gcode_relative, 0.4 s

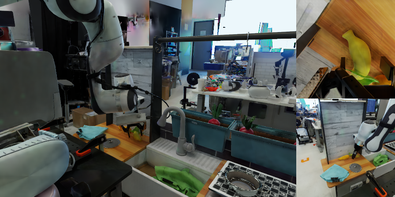R 660 24 19, 29 7 -95, -66 74 -15, 58. Camera 23 -598 459, 74 62 -26, 64 -77 0

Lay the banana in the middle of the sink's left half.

G91 G1 X0.0 Y0.4 Z0.6 A0.0 B-0.2 C0.0 S4.1
